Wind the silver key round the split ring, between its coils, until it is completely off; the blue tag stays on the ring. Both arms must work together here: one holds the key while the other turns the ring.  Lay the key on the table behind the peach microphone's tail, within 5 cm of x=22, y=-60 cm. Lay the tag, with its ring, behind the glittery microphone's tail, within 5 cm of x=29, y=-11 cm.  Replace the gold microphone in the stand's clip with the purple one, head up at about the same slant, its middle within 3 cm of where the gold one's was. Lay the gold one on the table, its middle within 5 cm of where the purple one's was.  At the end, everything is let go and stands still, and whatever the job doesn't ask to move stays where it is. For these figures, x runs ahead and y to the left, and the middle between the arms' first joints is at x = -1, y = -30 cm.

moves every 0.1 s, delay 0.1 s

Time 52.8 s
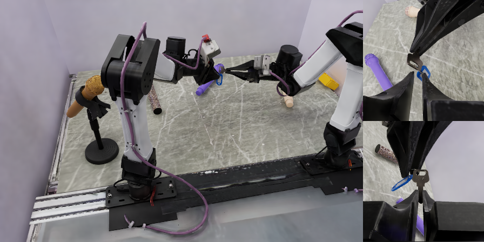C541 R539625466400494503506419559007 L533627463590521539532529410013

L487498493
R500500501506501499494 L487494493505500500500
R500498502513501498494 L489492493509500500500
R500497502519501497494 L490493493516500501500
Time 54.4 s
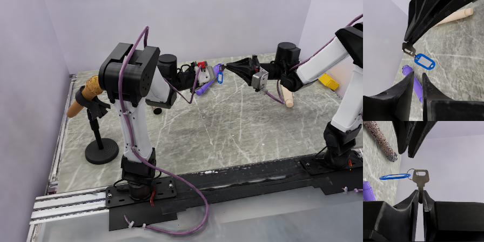C541 R539622466400503503497400505007 L527626458589502545531569435013

R497499497 L498501502502498501500
R498499497 L498502501
R498498498 L499502501
hold
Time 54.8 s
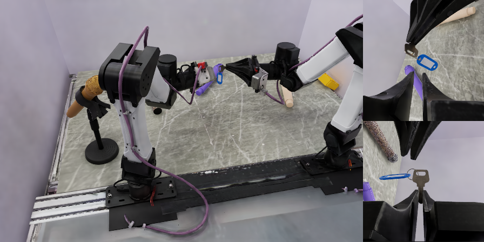C541 R539622466400504502496400504007 L527626458589502546531571437013

hold
hold
hold
hold
R500500501476501501494 L500500500500500500521
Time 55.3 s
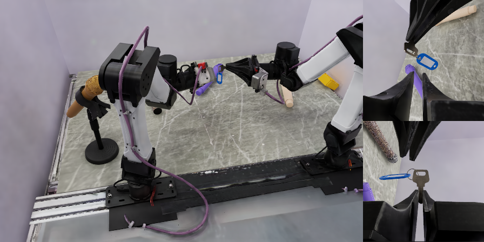C541 R539622465400504501496400504007 L527626458588502547532571437013

R500500501453501501494 L500500500500500500521
R500500500432502502494 L500500500500500500515
R501501500420502502494
R502506499413502501494
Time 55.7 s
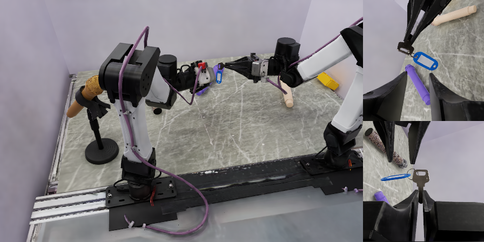C541 R538620466400502501498408538007 L527626458588502547532571437034

R503510499409501500494
R505511498428498492494
R506512499449494485494
R507515498466489479494
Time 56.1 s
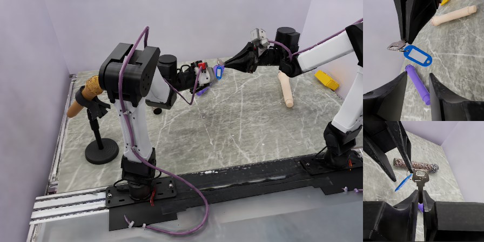C541 R537618467400503500498452588007 L527626458588502547532571437034

R508521495474486476494
R511528492478485474494
R513536490479484472494
R515537488480483472494
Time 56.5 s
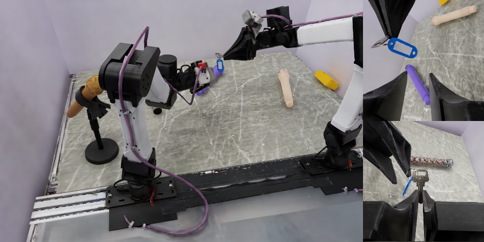C541 R536614470403520488482469593007 L527626458588502547532571437034

R516533486481482472494
R517527484481481473495
R519524482481481472494
R520523481483486477494
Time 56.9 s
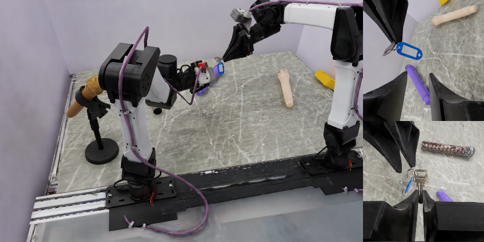C541 R536616472412538473464482592007 L527626458588502547532571437034

R519522479485490483494
R517520476494494492495
R511514482504497501495
R506511488513498506495
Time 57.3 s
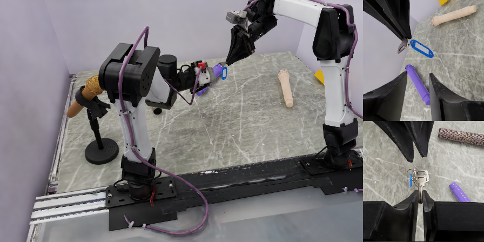C541 R539620470420548463455494589007 L527626458588502547532571437034

R502502494521499511494
R497496500526499514494
R495497503527499515494
R494501506526499515494
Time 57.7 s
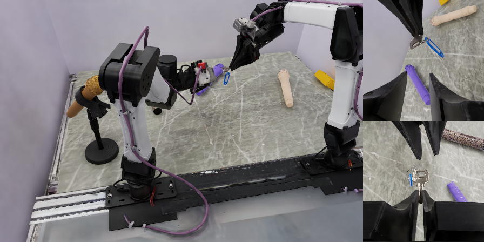C541 R541621465417548470455475586007 L527626458588502547532571437034

R494503507526499515495
R494503507526499515495
R494501506527499515494
R493498506528499515494
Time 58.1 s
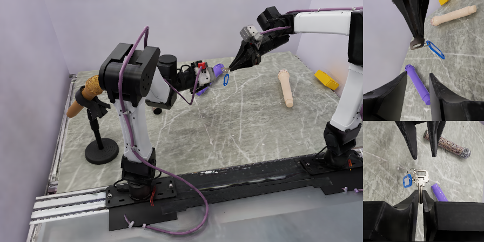C541 R541622465412543480459451577007 L527626458588502547532571437034

R494498506528500515494
R494498506528500515494
R495498506528500515494
R495497506528500515494
